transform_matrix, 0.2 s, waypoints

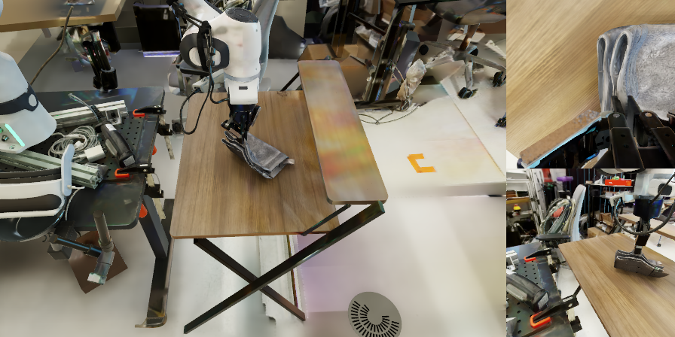R 616 -39 117, -4 -4 -100, 65 76 -6, 9. Camera 653 -761 782, -1 67 -74, 100 0 -1
matrix: -0.763 0.646 -0.036 0.616 0.647 0.761 -0.045 -0.039 -0.002 -0.057 -0.998 0.117; gripper: 0.009

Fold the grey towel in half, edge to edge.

matrix: -0.767 0.638 -0.059 0.609 0.641 0.764 -0.071 -0.046 0.000 -0.093 -0.996 0.121; gripper: 0.000
